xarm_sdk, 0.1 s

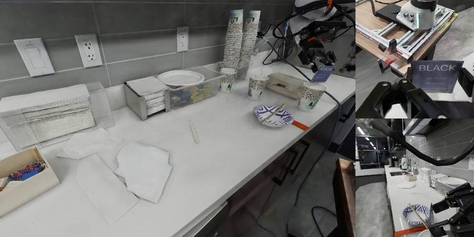R 268 -419 184, -48 70 -53, 82 57 1, 66. Camera 395 498 405, 45 -70 -55, -84 -54 0
arm.set_servo_cartesian([268.1, -418.6, 183.7, 179.0, -58.3, 125.8])
arm.set_gripper_position(638)

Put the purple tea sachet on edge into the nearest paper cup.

arm.set_servo_cartesian([267.6, -417.4, 178.7, 179.2, -58.1, 125.7])
arm.set_gripper_position(524)
